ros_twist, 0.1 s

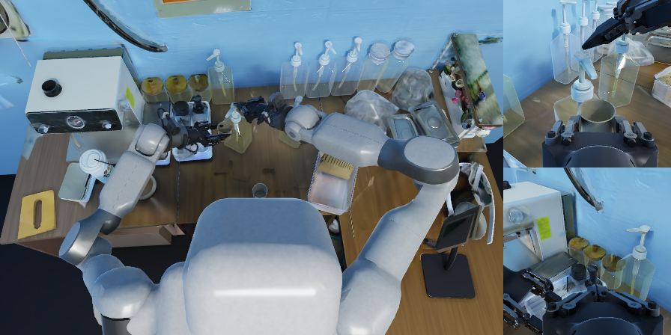R 658 49 280, 53 68 -51, 79 -62 0, 0. L 609 88 192, 45 -73 -51, -83 -55 6, 46. Camera -15 -36 1276, 40 2 -91, 1 -100 -2

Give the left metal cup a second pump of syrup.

right_twist: {linear: {x: 0.002, y: 0.002, z: 0.006}, angular: {x: -0.05, y: 0.06, z: -0.01}}
right_gripper: {position: 0.000}
left_twist: {linear: {x: 0.000, y: 0.000, z: 0.000}, angular: {x: 0.00, y: 0.00, z: 0.00}}
left_gripper: {position: 0.000}
